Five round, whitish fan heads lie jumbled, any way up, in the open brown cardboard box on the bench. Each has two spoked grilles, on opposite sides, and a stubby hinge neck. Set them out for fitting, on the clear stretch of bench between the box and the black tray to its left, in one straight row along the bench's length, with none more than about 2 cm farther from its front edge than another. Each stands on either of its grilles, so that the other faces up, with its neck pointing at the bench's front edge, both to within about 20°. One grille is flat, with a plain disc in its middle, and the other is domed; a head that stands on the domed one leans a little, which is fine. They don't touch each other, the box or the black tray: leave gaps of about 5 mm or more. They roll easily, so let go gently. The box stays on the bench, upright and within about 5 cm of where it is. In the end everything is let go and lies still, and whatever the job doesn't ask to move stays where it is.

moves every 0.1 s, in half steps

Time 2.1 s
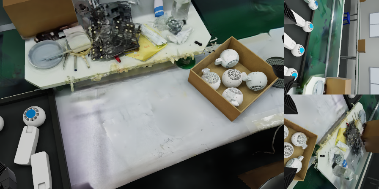C562 R577627351429558540548498588094e638631261 L415627284449527582585502553095e483657185

Re502498501
R501504503e504496501
R502508504496500499500e509490504
R504512505493502500500e516482505
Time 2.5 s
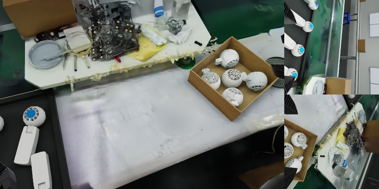C562 R577628352429558539548500588094e639629262 L415627284449527582585502553095e483657185

R505516508490502501500e519476508
R506520509488502500500e523472508
R507522512487504498500e524466511
R508524510487504498500e526462512
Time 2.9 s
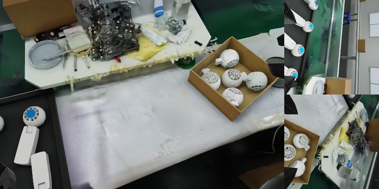C562 R577631353429561535549507587094e644624264 L415627284449527582585502553095e483657185

R508526510484504499500e527458513
R508528510481506500500e528454516
R508528510479508499500e527450520
R509530508478508497500e526448522
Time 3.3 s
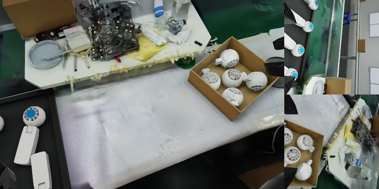C562 R577636355430565529552519583094e649615268 L415627284449527582585502553095e483657185

R510532507478510497500e522446524
R508532505476510496500e520446528
R508532503474510495500e517446533
R508530503476512494500e513446535
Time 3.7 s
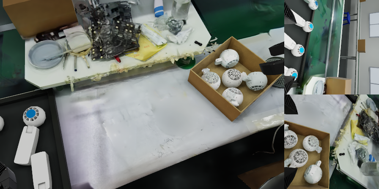C562 R578641356432570523557530576094e652605273 L415627284449527582585502553095e483657185

R507530500474514492500e510446535
R506530499474514492500e507446540
R507530497472514491500e503450543
R505528496472514491500e499454545
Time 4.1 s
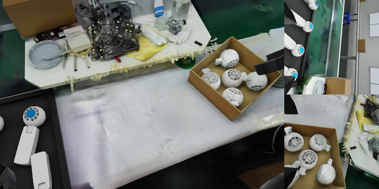C562 R578648355438577515567542562094e654594282 L415627284449527582585502553095e483657185

R503526495471512490500e495456547
R502524494471512490500e490460548
R500522493473512490500e489464546
R501522491474512488500e486470543
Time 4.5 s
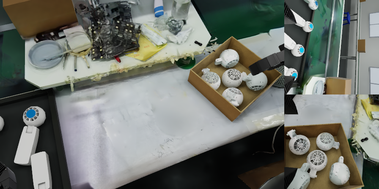C562 R577652353444583504574548546094e652586292 L415627284449527582585502553095e483657185

R498522492474512488500e483474544
R498520492473510490500e481478543
R498518492476510489500e480482542
R498516492478508490500e480486537
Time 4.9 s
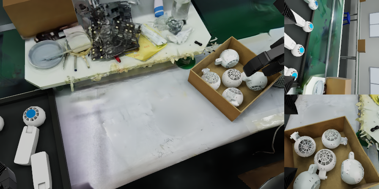C562 R575655351450586492581550532094e648582300 L415627284449527582585502553095e483657185

R497514493478508490500e481490536
R497514493480506490500e481494533
R497512493484506492500e484496528
R497510493486504493500e485496523
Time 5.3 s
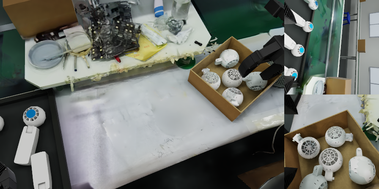C562 R574657350454587483585549521094e645581306 L415627284449527582585502553095e483657185

R498510496487504494500e486498522
R498508496489504495500e489500517
R502506497493502496500e492500512
R502504497e496500507
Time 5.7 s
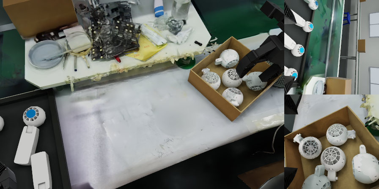C562 R574658349456587478586548517094e643581309 L415627284449527582585502553095e483657185

Re498500503
hold
hold
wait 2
R500514500497502501474
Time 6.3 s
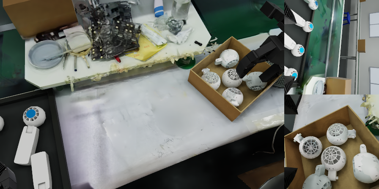C562 R574658349456587478586548517093e643581309 L415627284449527582585502553095e483657185

R500524500497502501474
R503532499498502499477
R501522498500502500488
R499520497499502502500
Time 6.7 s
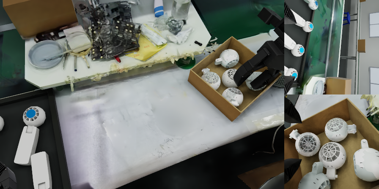C562 R574663349456587478586548515069e642581310 L415627284449527582585502553095e483657185

R498524499
R500530500497502501500
R497518501
R494518498
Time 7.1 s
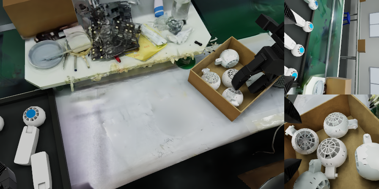C562 R574668348455586477586549513069e641582311 L415627284449527582585502553095e483657185

R489522498
R486526493
R486524493
R487526491
